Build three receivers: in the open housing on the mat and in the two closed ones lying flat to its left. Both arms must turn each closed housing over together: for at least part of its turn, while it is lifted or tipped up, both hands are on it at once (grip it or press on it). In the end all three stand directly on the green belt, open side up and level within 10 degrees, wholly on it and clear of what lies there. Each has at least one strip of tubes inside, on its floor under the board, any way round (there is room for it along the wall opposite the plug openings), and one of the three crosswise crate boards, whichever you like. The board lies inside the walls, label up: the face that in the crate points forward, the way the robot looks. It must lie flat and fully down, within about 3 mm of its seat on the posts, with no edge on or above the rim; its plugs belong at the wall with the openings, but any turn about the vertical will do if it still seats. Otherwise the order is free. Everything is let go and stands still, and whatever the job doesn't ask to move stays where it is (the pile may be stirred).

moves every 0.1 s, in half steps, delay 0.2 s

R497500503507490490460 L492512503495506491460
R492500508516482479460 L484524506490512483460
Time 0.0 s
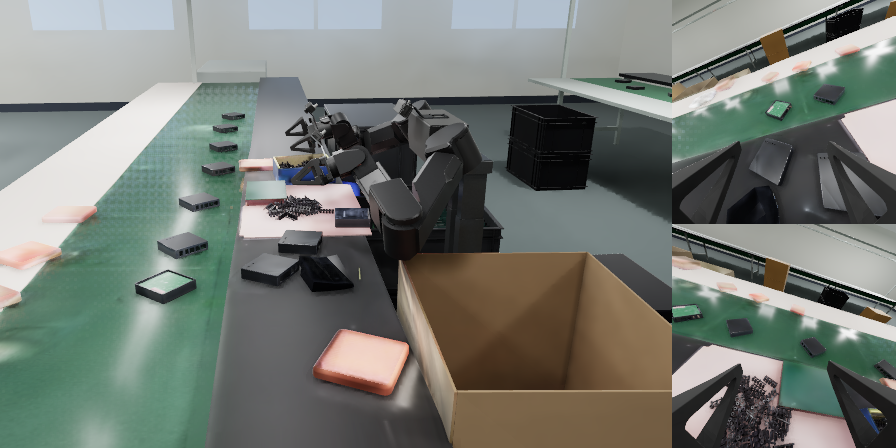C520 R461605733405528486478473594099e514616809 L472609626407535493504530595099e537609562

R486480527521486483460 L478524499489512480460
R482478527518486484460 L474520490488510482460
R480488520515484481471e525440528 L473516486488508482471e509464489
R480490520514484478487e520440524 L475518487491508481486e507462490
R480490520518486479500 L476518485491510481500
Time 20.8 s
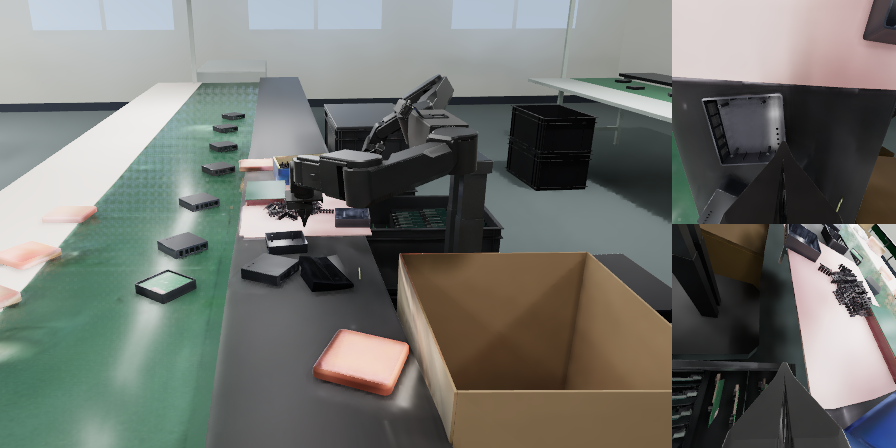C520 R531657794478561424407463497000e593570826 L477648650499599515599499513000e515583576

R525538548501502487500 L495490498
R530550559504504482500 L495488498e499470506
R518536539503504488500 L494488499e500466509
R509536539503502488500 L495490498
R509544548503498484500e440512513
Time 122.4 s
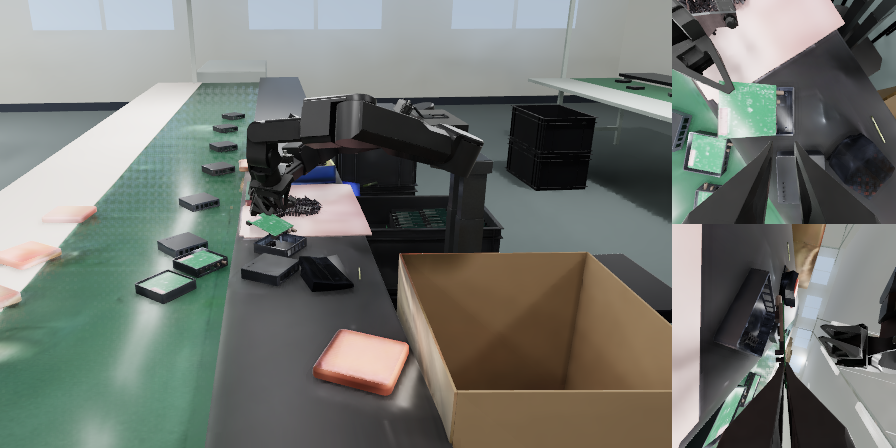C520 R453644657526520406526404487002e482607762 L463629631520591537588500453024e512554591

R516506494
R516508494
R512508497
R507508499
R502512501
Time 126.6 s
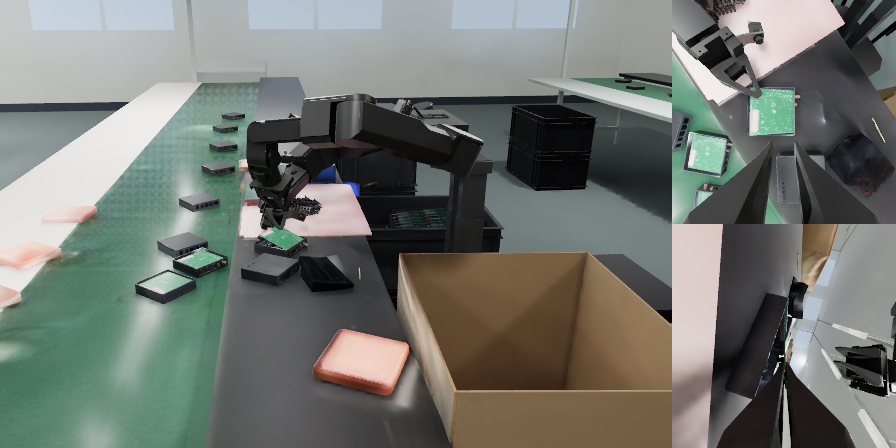C520 R460652652526521406527405487002e482612759 L463629631520591537588500453024e512554591

R500500500500500500507 L500500500500500500505
hold
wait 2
R494498513 L498506495508490506500
R490494526 L496510489516480514500
R485488539 L500516471517472516500
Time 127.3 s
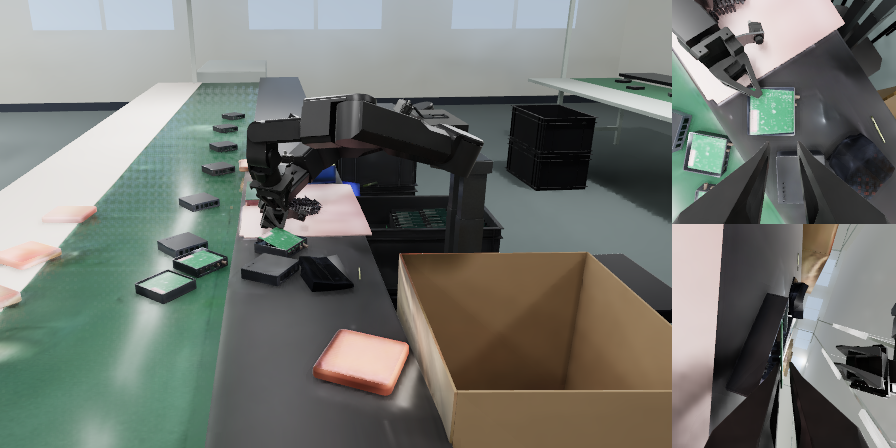C520 R460652652527521406527405487011e482612760 L462629634518590540589503454031e514555589

R480484550 L503518464518468514500
R474460554 L504516476515474511500e544536434
R474434550 L505512485514478508500e540544439
R478428540 L504514491515482506500
R480428539498506499500 L509522491510480502500
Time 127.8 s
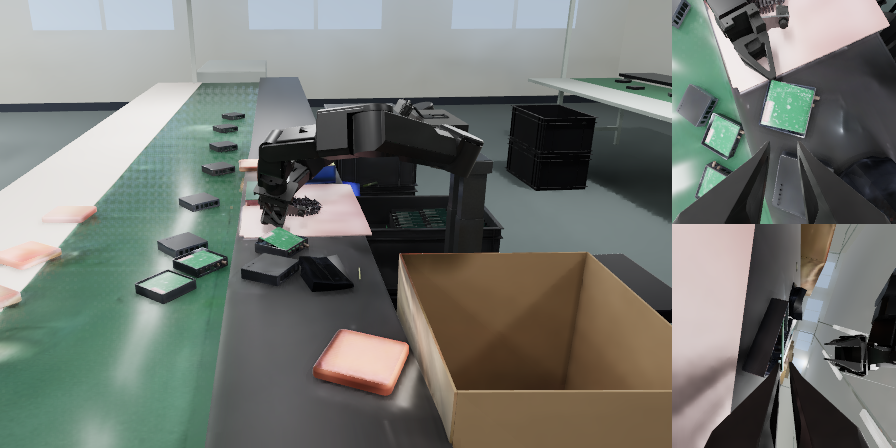C520 R459649661528522407527405486011e483609767 L460630630494584554595521478031e522558578

R485428544500510496500 L508520492510476502500
R487428544499508497500 L510524487508480501500e530536463
R492426547501518492500 L511524485509474500500e533542460
R501432547505528485500 L506524492513468499500
R520442548505528483500 L510524493509468500500
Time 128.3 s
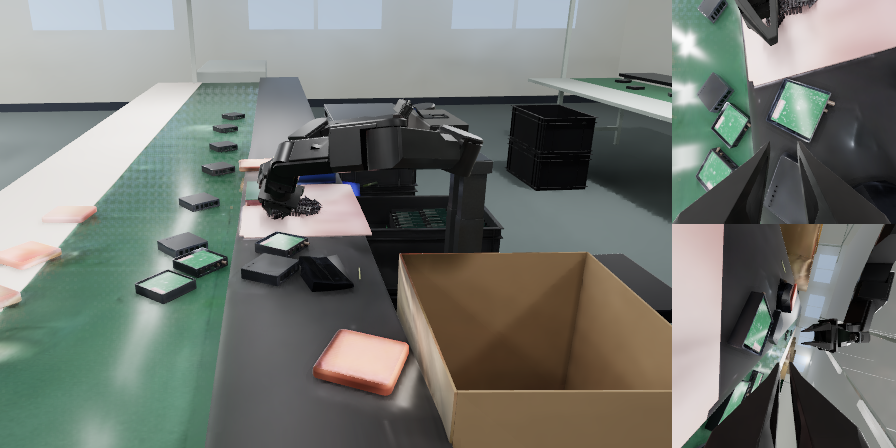C520 R456636670521524405520404480011e486599778 L459633628479579557596526500031e529564570

R522452538505530483500 L511524494510466498500
R528462530504528480500 L516530494508468492500
R531466529502526481500 L516534494507466490500e526536476
R526468536501528483500 L512530497505466489500e521536478
R527470538500530480500 L516524503509468491500
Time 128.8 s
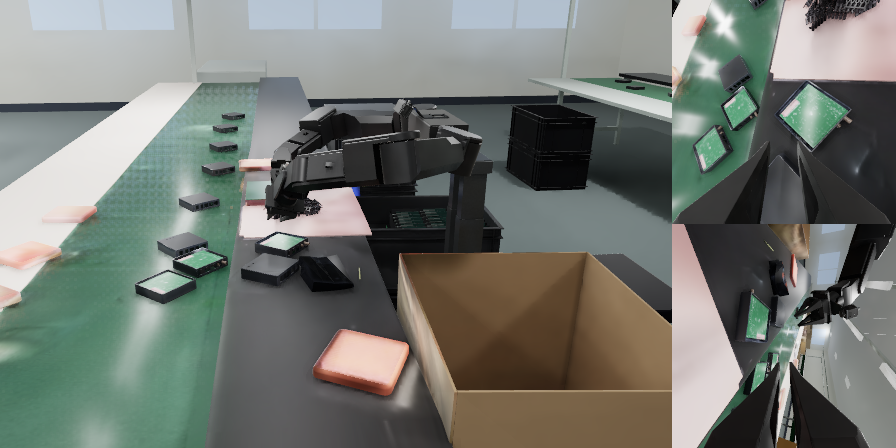C520 R460629679499529404494404471011e494591791 L458636627461576552591526532031e535569564

R528470541497530481500 L510518502506468492500
R530472542497530483500 L514520504506468487500
R528476545497530483500 L514524504505470485500
R531478544495530482500 L513522506503470484500
R530482546495532482500 L511522505503468484500
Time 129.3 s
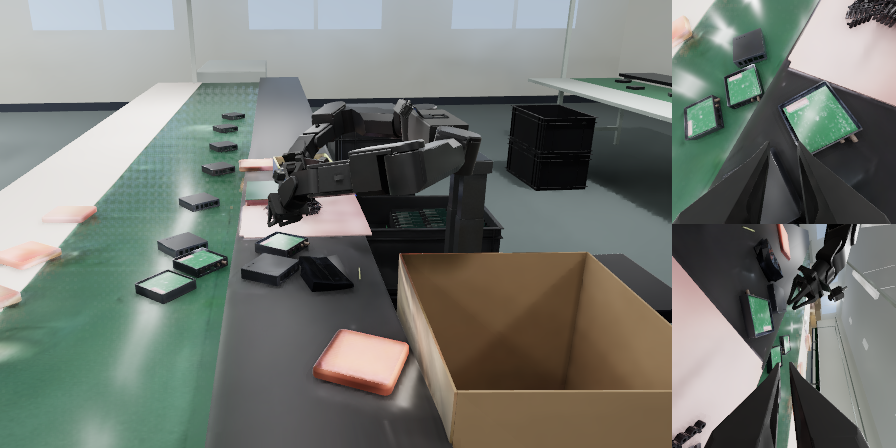C520 R466627688477532408469408476011e503590802 L458640628452577542579516560031e536573562

R532486545492532483500 L510520511503470484500
R531490542492528483500 L512520518503476484500
R529492537493522486500 L510516517502482486500
R521488531494520489500 L508514512501484487500
R511490520496512494500 L506512507501492494500
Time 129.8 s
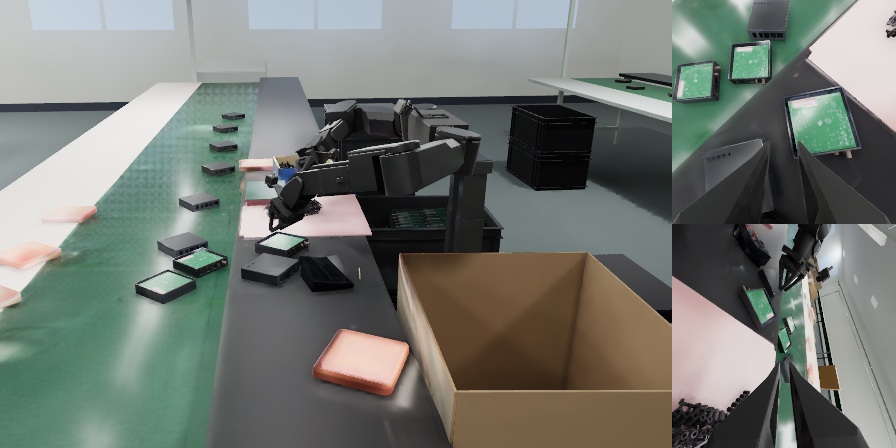C520 R472625698458533416451413491011e511590811 L459642628452582530561506579031e534574564

R508490517497510497500 L505512509501494494500
R504492519495512496500 L505512504501492492500
R508492521494512493500 L505512509501492492500
R506494520497512492500 L504510506501492494500
R505492518498510495500 L506512507501492494500e493516501
